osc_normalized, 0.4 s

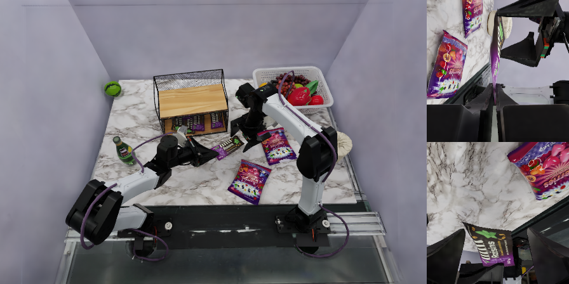R 290 -71 153, -5 10 -99, -86 -52 -1, 79. L 235 33 164, 47 -85 -25, 13 -21 97, 4. Camera -180 47 954, 51 -1 -86, -2 -100 0

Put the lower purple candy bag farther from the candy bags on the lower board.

[-0.066, -0.170, -0.059, -0.019, -0.099, 0.591, -0.83, 0.246, 0.048, -0.140, 0.032, 0.066, 0.654, 1.00]
